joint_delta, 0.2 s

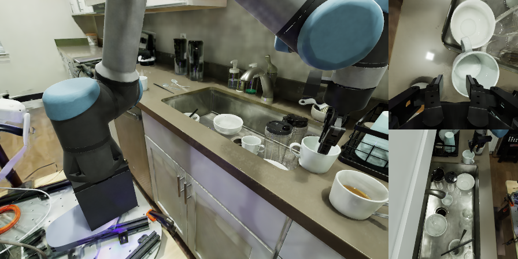R joints -237 -69 103 -125 -84 193, 450 -401 105, 10 4 -99, 94 33 11, 36. Camera -41 -499 362, 54 68 -50, 78 -63 0

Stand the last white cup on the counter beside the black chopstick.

R500520513468500498501
